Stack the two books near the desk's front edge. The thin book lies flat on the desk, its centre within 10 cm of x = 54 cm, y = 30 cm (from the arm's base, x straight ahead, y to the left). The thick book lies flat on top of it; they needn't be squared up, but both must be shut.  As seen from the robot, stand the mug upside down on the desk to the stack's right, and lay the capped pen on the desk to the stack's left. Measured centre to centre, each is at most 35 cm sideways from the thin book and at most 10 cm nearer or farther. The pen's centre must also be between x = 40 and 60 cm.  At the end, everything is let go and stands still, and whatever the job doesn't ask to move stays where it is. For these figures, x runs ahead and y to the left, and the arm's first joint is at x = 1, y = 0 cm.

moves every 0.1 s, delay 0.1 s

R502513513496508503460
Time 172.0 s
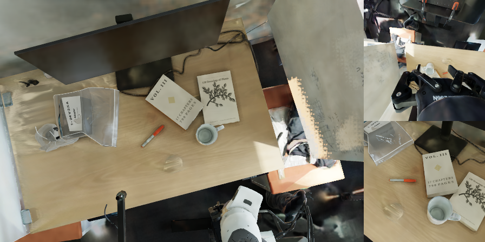C585 R540749207510599511406513468087e562659088

R504525525492516505460
R506540542487525508460
R507550556483531510470
R507557565481534512480
R507559569479536512491
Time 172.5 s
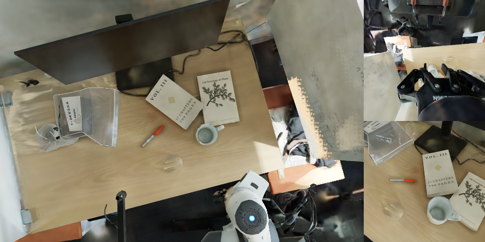C585 R542761217502600497400502493043e560660106

R507559568478536512500
R506556567478536512500
R504554567478536512500
R504553567479536512500
R504552567479536511500
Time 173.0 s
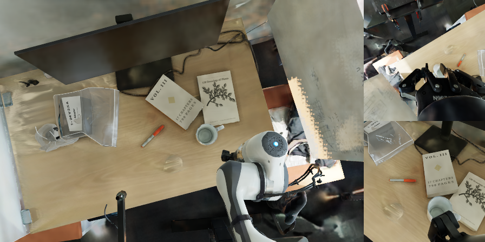C585 R545783238481595477408490538043e560671142

R505553567479535512500
R505553567479535512500
R505553568479535512500
R503555566479535512500
R500557564480534512500
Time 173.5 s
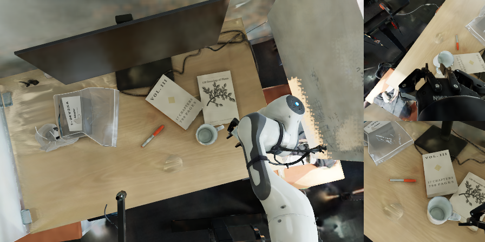C585 R548803259456584470436493576043e566696168

R492553548484526510500
R485548533489518508500
R485529519493510505500
R487510512496505503500
R492495509497503502500
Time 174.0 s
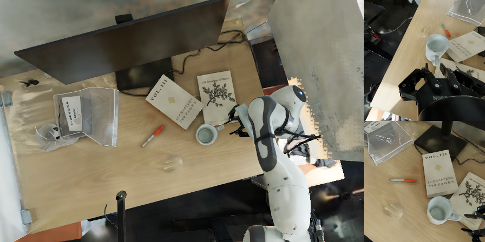C585 R547822270443577471454500589043e571721179

R495488507498502502500
R497489504498502502500
R497493502498502502500
R498496501498501502500
hold
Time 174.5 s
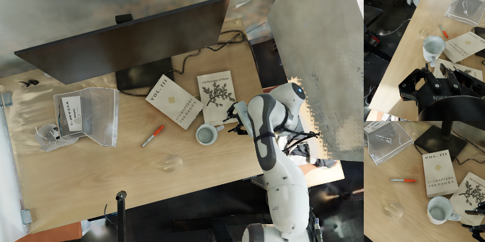C585 R545820272442576471456500590043e571724180

hold
hold
hold
hold
hold
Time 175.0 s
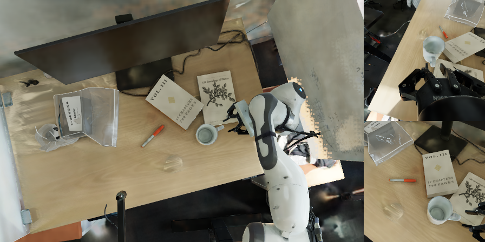C585 R545820272441575471456501590043e571725180

hold
hold
hold
hold
R492512496500501500488
R483523493500501500488
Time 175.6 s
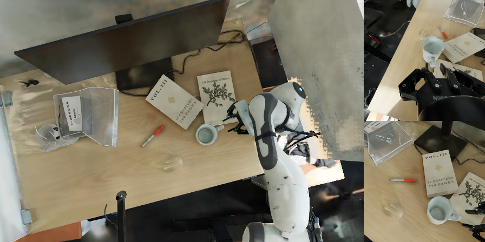C585 R545820272441575471456500590041e571726180

R478531491500501500491
R476537492
R478534492
R482529493
R489519496503501498500
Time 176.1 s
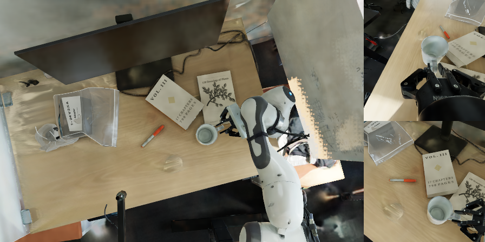C585 R537830269439573469457502590031e569727181

R495511498503500498500
R499506500503500499500
R501503500503500499500
R501503500503500499500
R501503500503500499500
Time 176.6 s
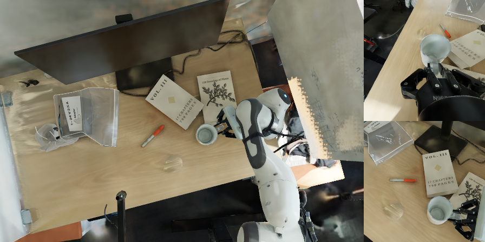C585 R535832268440574470458502591031e568727181

R501502499
R500500498
R500498498
R500497498
R500498499
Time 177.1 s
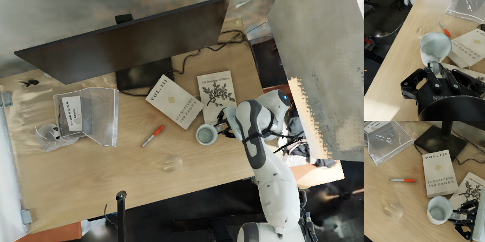C585 R535833269440575472458500591031e568726181

hold
hold
R502502500
R501502500
hold
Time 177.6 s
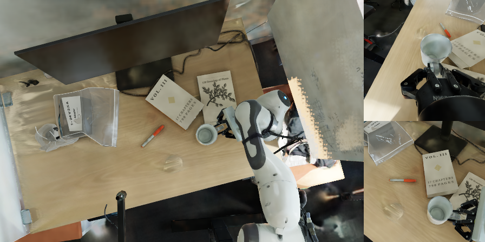C585 R536832268440575472458500591031e568725180

hold
hold
R500501501500500500468
R500501501500500500468
R500501501500500500472
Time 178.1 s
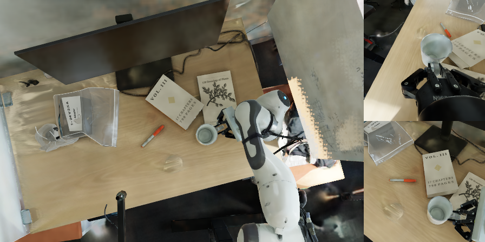C585 R536832268440575472457500591017e567725180

R500501501500500500482
R500501501500500500484
R500501501500500500484
R500501501500500500484
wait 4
R501482501500502494490
R501464501500505488490
R507450496500510478490
R513437490500513471490
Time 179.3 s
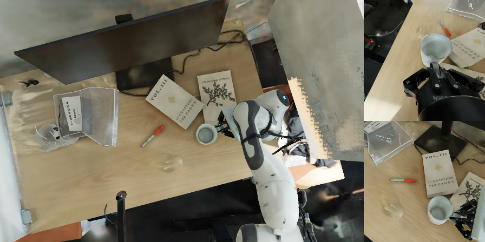C585 R536830269445579473460503592015e564719179

R524442478501516466490
R531454466500517464490
R537470454500518464490
R539483447499518464490
R539490446499518465490
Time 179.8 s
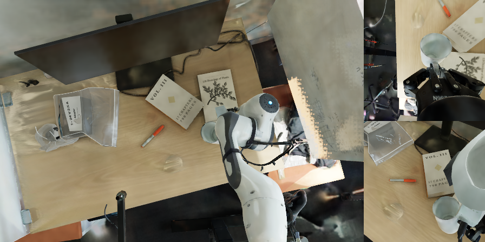C585 R547818265482597482482514597015e552699170

R538491447500518465490
R536489450500517465490
R536487453501517465490
R535487456501516465490
R536487458502516465490
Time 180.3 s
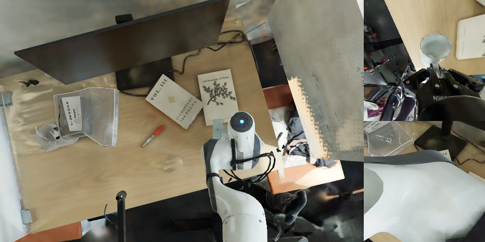C585 R561818252519596481508518598015e540691162

R534493462502516465490
R532499465502516464490
R524514474501515466490
R517527484500514467490
R511531493500509475490
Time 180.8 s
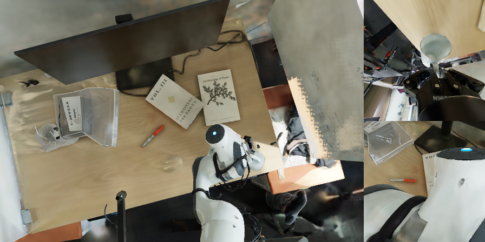C585 R571821238554581475535506593015e527694159

R509529501499505482490
R508515505499502488490
R507501505499502492490
R504496504499501496490
R503496501499501497490
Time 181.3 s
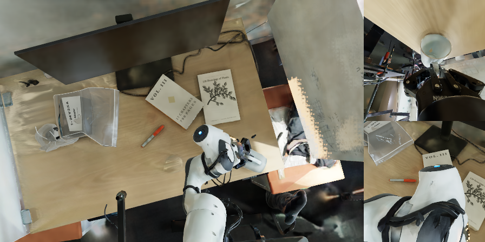C585 R573829238563573473539500592015e521705162

R503496500
R503496499
R503496499
R502496500
R501498500
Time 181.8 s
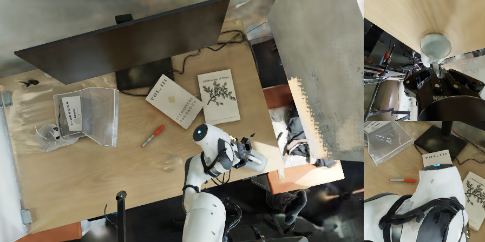C585 R573828238565571472540500592015e520706163

hold
hold
R498501499
hold
hold
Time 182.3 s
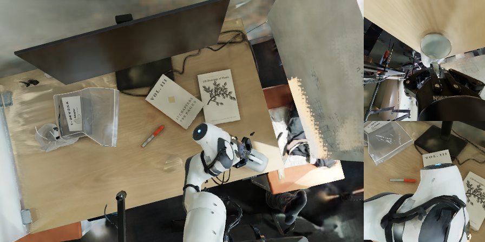C585 R574828238565571472540500592015e521706163

hold
R500499499500500501518
R500499499500500501518
R500499499500500501518
R499500499500500501510
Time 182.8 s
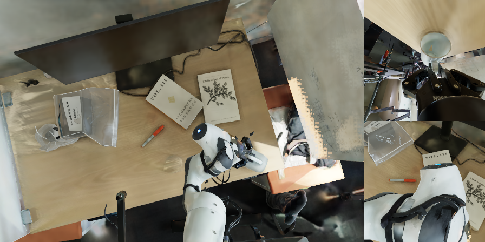C585 R574828239565570472540500592033e521706163

R499501499
R499502498
R499503498
R499503498
R499503498
R499503498
R499502498
R494484501500500501510
R489466504500500501510
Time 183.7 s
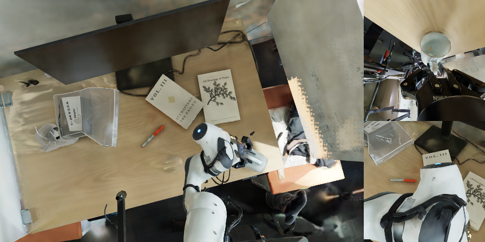C585 R573828238565570472540500592035e521705163

R475460507494489506496
R463458511488477511491
R455471511481465517494
R452485507477458520500
R454496504475454521500
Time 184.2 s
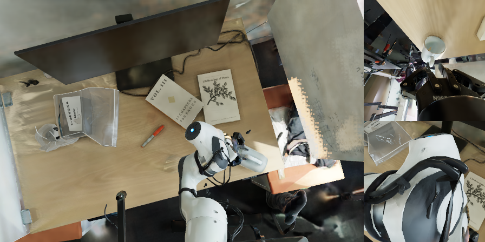C585 R560817243561576478513518597035e524697159

R457504505475453522500
R459507507475452523500
R459508509476452523500
R459508510476451523500
R458508511477450522500
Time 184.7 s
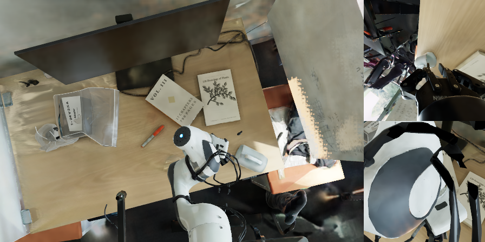C585 R542819244548586484450542576035e529692158

R456508512478449522500
R455509513479449521500
R455510513480448521500
R454512513481448520500
R454514513482447520500
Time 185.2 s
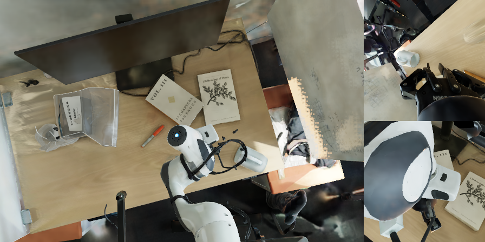C585 R526819247536592486410538523035e534691160

R453516514484447520500
R453519515486446520500
R453522515487446520500
R453523516489446519500
R453524516491446519500
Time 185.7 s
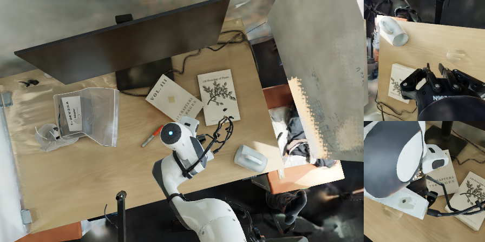C585 R509819249522597488413514453035e538693163

R452524516493446520500
R451525516494445520500
R451525516496446521500
R451525517498446521500
R452525517499446521500
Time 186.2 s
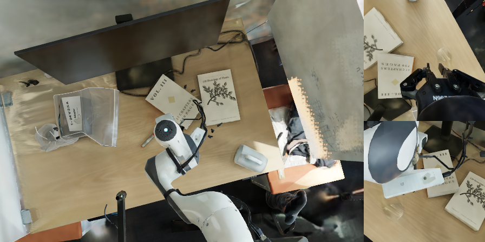C585 R490821252504599489470491405035e541699169

R453526517500446521500
R453526517500446522500
R453527517500447522500
R454537516500448521500
R456546515499449520500
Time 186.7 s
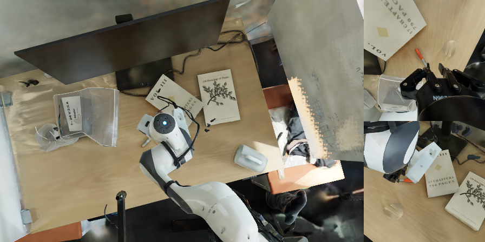C585 R473822256485598486540493409035e543711174

R468558512499462515500
R478567510498475510500
R489559507499487505500
R494546503499494502500
R496530501499497500500
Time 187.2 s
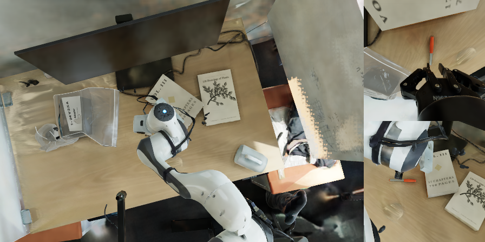C585 R465836259477595480568501427035e541728179

R497520500
R498516499
R498518497499498498500
R499519497
R500516499
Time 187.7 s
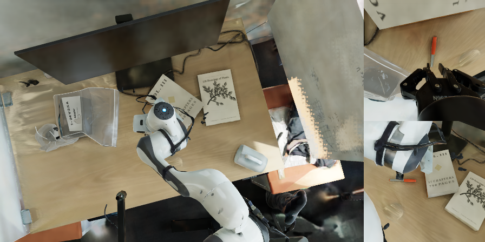C585 R464838259477595478569501428035e539733179

R502510501
R503503502
R503497502
R502495501
R501495500
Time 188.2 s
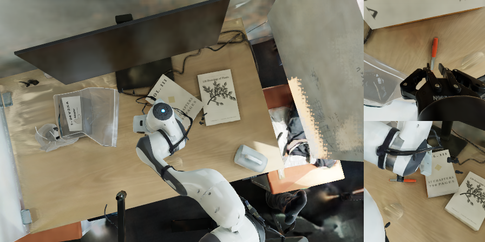C585 R464841260478595479569500428035e538736179

R501497498
R501498497
R501498497
R501498497
R501498497
R501498497
R501499497
R501500498
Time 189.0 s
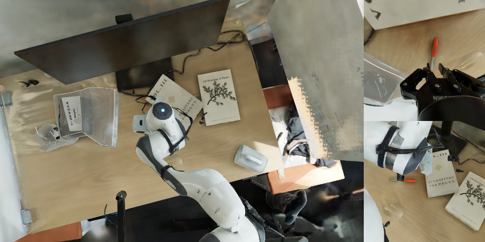C585 R464841259478595479570500428035e538736179

hold
hold
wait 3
R498511500
R498523500
R497528500
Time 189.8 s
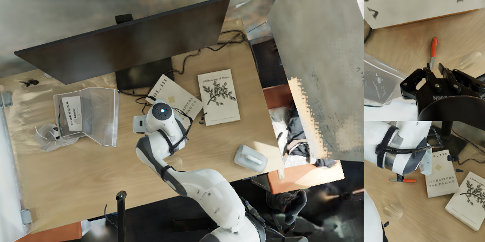C585 R465842259479595478570499429035e538736179

R495530501
R493528504
R492524508502501502500
R491518510503501502500
R491513511503500503500
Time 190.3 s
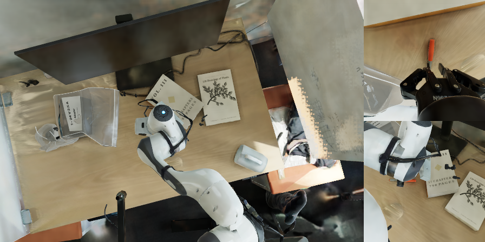C585 R466849256480595476570497428035e537739179

R492510510503500503500
R492508510503500503500
R492508510503500502500
R493508509503500502500
R493507509502501502500
